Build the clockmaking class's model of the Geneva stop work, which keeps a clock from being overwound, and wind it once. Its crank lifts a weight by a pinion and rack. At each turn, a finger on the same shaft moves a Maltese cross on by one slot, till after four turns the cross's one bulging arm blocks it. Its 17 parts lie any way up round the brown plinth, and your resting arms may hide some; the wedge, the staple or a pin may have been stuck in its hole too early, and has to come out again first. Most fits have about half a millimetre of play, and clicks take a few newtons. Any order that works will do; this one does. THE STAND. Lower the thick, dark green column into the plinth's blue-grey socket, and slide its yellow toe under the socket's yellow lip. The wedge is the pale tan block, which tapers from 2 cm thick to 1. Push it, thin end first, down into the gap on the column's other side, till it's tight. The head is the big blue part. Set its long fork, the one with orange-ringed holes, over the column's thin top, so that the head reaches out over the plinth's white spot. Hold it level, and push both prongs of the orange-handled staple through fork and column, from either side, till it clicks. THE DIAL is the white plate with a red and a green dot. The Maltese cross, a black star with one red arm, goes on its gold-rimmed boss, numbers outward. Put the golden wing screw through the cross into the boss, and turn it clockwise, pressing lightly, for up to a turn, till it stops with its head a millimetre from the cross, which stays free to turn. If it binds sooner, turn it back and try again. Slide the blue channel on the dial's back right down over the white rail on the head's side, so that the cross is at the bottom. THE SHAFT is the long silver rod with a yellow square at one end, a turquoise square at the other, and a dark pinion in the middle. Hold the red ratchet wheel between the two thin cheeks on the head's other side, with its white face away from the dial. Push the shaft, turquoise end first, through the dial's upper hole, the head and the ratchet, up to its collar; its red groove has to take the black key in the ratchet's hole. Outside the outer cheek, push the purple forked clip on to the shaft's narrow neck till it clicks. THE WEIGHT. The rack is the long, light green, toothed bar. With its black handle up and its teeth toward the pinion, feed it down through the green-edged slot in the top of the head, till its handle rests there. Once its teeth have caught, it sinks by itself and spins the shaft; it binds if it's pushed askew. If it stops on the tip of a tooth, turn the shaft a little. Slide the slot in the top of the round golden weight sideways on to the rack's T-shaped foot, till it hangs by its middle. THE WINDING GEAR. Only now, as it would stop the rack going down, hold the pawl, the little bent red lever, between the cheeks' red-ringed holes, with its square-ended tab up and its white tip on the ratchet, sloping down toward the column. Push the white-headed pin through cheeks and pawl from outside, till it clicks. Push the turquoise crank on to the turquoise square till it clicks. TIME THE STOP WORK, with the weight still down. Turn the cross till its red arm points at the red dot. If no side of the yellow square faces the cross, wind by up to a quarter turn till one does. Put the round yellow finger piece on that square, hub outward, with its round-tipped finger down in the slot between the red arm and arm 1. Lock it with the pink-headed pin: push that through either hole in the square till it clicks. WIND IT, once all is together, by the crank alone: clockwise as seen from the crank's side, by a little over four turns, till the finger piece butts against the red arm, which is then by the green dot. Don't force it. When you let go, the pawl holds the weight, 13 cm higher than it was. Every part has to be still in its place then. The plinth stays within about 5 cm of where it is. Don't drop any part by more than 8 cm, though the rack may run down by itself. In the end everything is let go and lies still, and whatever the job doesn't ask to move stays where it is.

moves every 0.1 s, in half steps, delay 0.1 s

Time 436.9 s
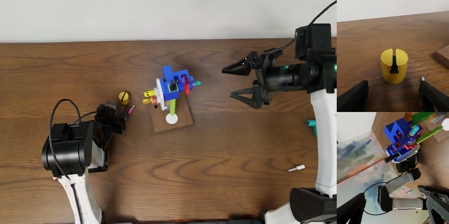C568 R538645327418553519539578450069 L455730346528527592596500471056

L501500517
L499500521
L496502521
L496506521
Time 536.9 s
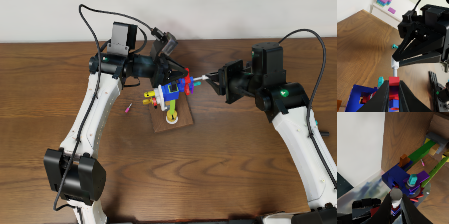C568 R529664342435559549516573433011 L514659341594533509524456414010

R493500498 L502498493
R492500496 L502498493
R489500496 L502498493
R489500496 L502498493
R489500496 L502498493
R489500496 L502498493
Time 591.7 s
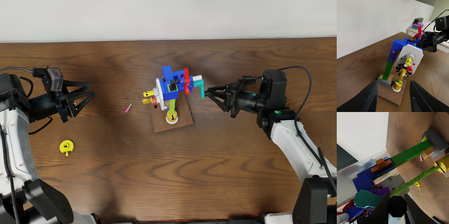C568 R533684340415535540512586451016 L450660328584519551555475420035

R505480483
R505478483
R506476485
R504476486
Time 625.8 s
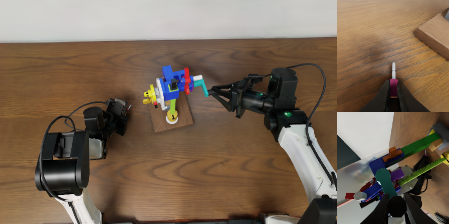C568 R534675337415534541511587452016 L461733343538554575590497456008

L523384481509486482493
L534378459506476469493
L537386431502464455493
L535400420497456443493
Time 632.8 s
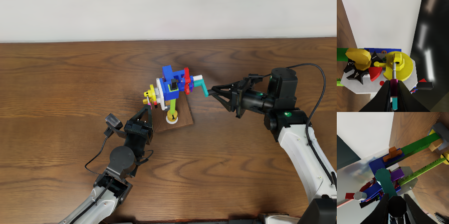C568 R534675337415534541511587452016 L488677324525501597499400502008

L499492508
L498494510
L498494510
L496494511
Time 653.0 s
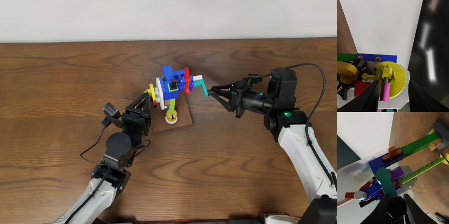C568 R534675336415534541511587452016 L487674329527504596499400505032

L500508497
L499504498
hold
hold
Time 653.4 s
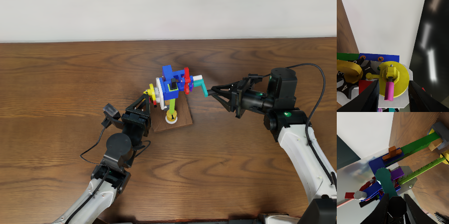C568 R534675336415534541511587452016 L487675329527505596499400506032

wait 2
L499500498
L500500497
L499500493
L501498489
L499496483
L497492477
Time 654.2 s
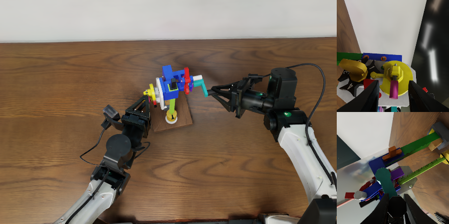C568 R534675336415534541511587452016 L486676328527506596500400506032

L494490471
L495490465
L487486462508504506500
L480482462513508515500
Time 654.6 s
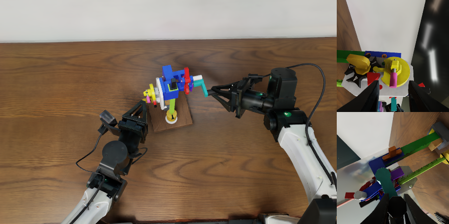C568 R534675336415534541511587452016 L484675323527506596500400506032

L474478487525514537500
L472474513533520553500
L473480527537524568500
L480488529540528574500
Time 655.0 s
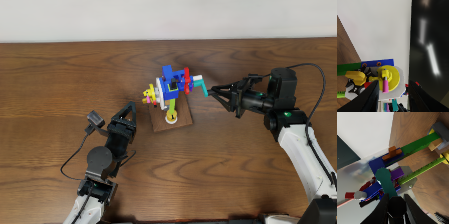C568 R534675336415534541511587452016 L476672323528499596516401494032

L482486525542530577500
L481484524545530577500
L474482519548528577500
L469482515549528579500
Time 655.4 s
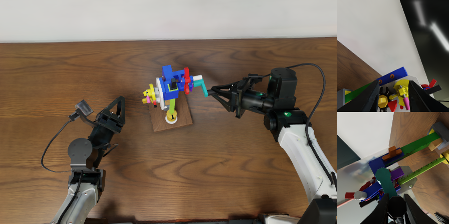C568 R534675336415534541511587452016 L467673328536493593547416475032

L464494506548526577500
L460498499549526579500
L460508492546524576500
L461514488544522573500
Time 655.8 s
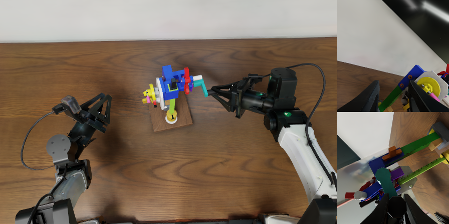C568 R534675336415534541511587452016 L455674330546489588571446456032

L474512487534520557500
L486508489527518545500
L499496493520514530500
L504492499512510518500
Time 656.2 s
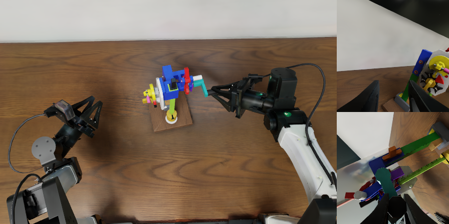C568 R534675336415534541511587452016 L449677328555489583579472445032

L505488503509508511500
L501486507508504506500
L498486507507502505500
L496488508507502505500
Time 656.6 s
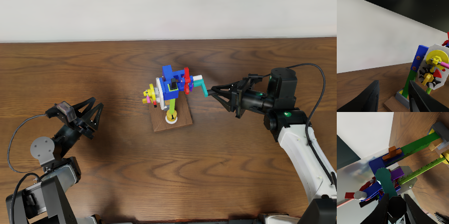C568 R534675336415534541511587452016 L450677327558490581578477442032

L498490507505502503500
L498496504
hold
hold
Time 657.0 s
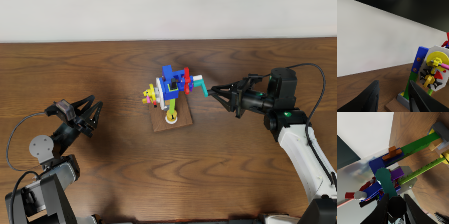C568 R534675336415534541511587452016 L450676328559489580578480440032

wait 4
R499496498
R497492500500500503490
R497482503
R498472504
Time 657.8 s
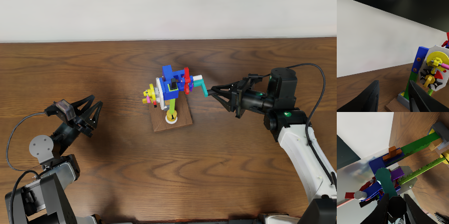C568 R534675337415533541511587452016 L450676328559489580578481440032

R496464511
R494464515
R492470525
R490474529
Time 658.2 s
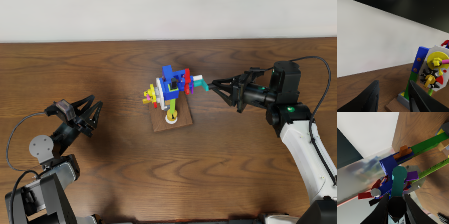C568 R534669339415532542511588454016 L450676328559489580578481440032

R488480533
R488486536
R488494539
R489500540
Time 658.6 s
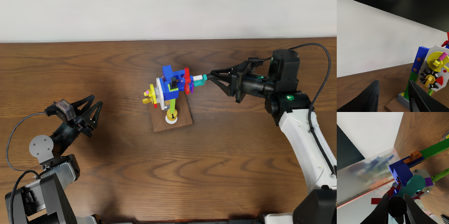C568 R532666345415532541511588454016 L450676328559489580578481440032

R488508539
R488514539
R489524537
R489530537
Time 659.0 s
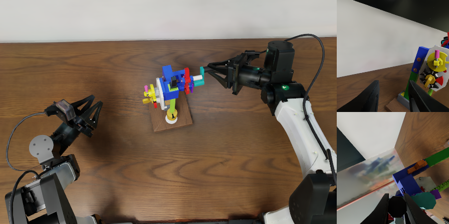C568 R530667351414532541511588454016 L450676328559489580578481440032

R491538530
R492542525494504499490
R494548518494504499490
R496556511493504501490
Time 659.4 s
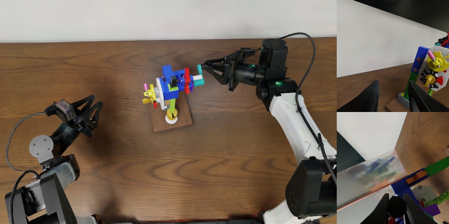C568 R529670356414531541511589455016 L450676328559489580578481440032

R498566501492504499490
R502572493489504499490
R506576485486504499490
R509580477484506500490
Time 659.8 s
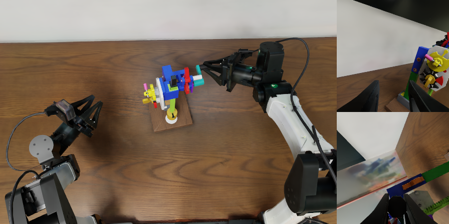C568 R529674357414529541510590458016 L450676328559489580578480440032

R512578467483506498490
R513570459483504498490
R512550451489502499490
R512532449494502499490
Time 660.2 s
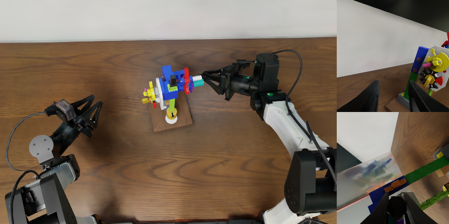C568 R530684353414532541510588454016 L450676328559489580578480440032

R514522445
R516512443
R514500445
R514490445
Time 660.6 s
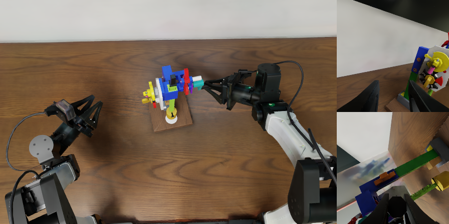C568 R531687347415533541510587452016 L450676328559489580578480440032

R514480447
R512472449
R511462457
R510456461
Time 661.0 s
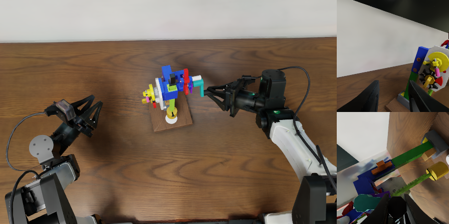C568 R533684340415534541511586451016 L450676328559489580578480440032

R507452471
R506448479
R502444490
R499436498505496503490
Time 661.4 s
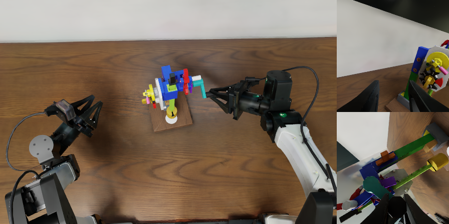C568 R533679337416535541511585449016 L450676328559489580578480440032

R496436508507498502490
R495436517508498501490
R495446525508500501490
R494462531
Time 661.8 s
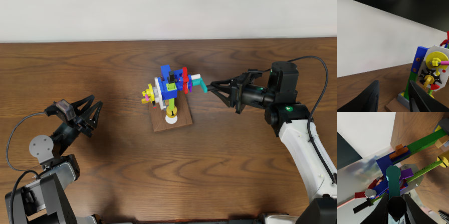C568 R533669339415533541511587452016 L450676328559489580578480440032

R491486533
R489488537
R488496539
R489502540
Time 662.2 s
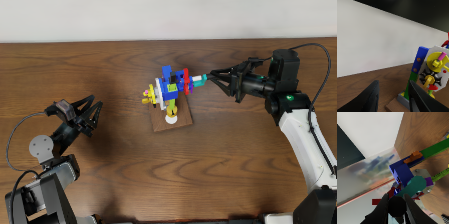C568 R532665345415532541511588454016 L450676328559489580578480440032

R489510540494502499490
R489516540494502499490
R489524537
R489530534
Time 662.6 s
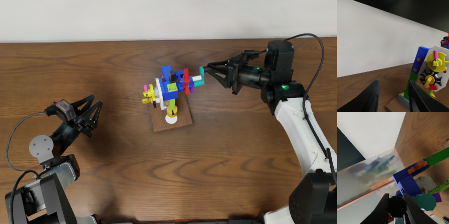C568 R530667351414532540511588454016 L450676328559489580578481440032

R491538530496504501490
R493544526496504501490
R495546517494504499490
R496550508492504499490
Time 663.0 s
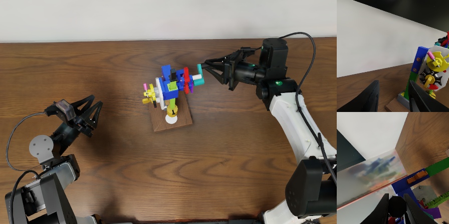C568 R529670356414531540511589456016 L450676328559489580578481440032

R498546501492506499490
R500548500489506499490
R500544497487504500490
R500540497486504499490
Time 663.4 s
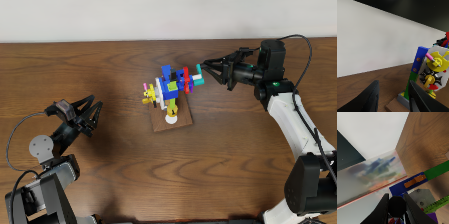C568 R529672357414530541511590457016 L450676328559489580578481440032

R500540497486504499490
R500538497489504499490
R500538497489504499490
R500538497486504499490
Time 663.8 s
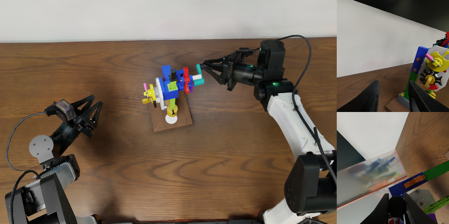C568 R529673357414530541511590457016 L450676328559489580578481440032

R500532497489504499490
R497524497492504499490
R497514497
R496504498
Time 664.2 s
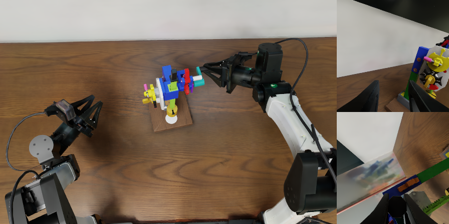C568 R529677357415533541510587452016 L450676328559489580578481440032

hold
hold
hold
hold
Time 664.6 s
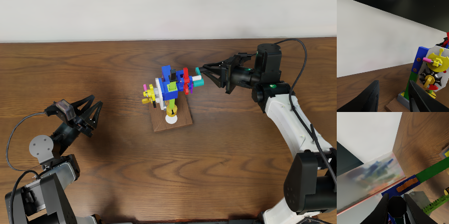C568 R529677357415533541510587452016 L450676328559489580578481440032

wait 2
R499506498
R497512497
R502522493
R506528492
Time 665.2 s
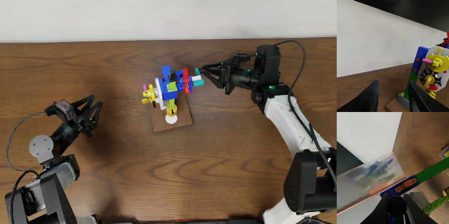C568 R529679356415532541510587452016 L450676328559489580578481440032

R509536482
R511538473
R515534462
R519526456
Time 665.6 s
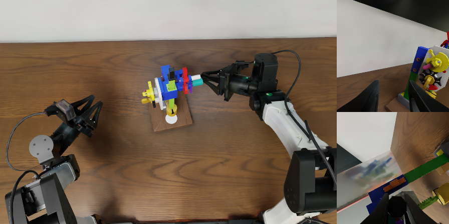C568 R529685352414531540509587452016 L450676328559489580578481440032

R522514451
R522506448
R522492448
R521482449
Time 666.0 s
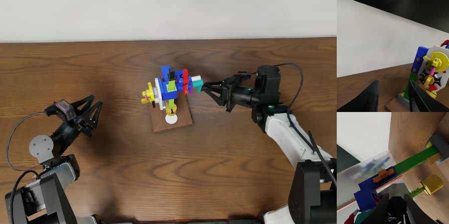C568 R531687344415532541509587451016 L450676328559489580578481440032

R519468454
R516456456
R513444466506496498490
R510436474509496498490
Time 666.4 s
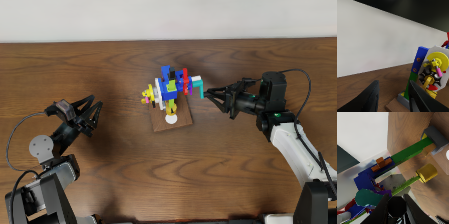C568 R532684338416535541509585448016 L450676328559489580578481440032

R504426489510494500490
R499418498513492500490
R496410514515492503490
R493404526518492503490
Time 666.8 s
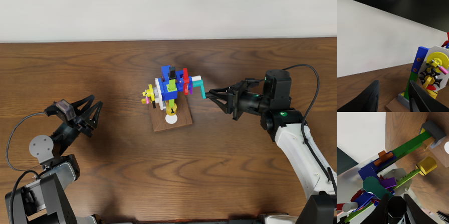C568 R533679336417538540511582444016 L450676328559489580578481440032

R492410540518494503490
R490418554518496503490
R487440563517498502490
R485478564507498499490
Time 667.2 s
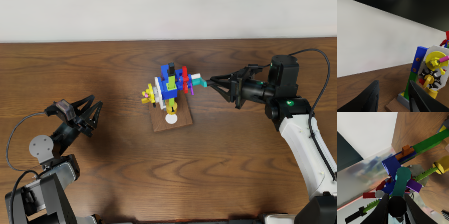C568 R532667342415533540510586450016 L450676328559489580578481440032

R486500558
R486510555
R488524549
R491532543
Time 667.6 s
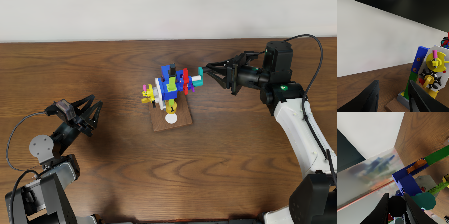C568 R529668352415533541510587452016 L450676328559489580578481440032

R494540533
R495544525
R502546512
R507552502500500500490
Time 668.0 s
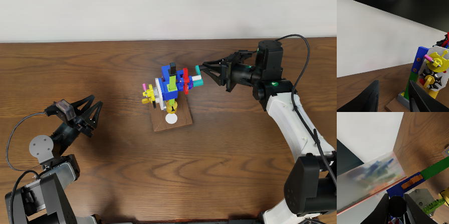C568 R528675356415533541511587452016 L450676328559489580578481440032

R511554488
R512554480
R516546469
R518534462
